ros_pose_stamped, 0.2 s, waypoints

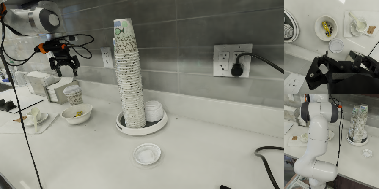R 593 360 203, -1 0 -100, -52 85 1, 89. Camera 215 -515 423, 67 64 -39, 65 -75 -11
pose: {position: {x: 0.5934, y: 0.3599, z: 0.2032}, orientation: {x: 0.270, y: -0.963, z: -0.003, w: 0.002}}
gripper: {position: 0.0886}

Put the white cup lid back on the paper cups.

pose: {position: {x: 0.5940, y: 0.3601, z: 0.2009}, orientation: {x: 0.269, y: -0.963, z: -0.003, w: 0.002}}
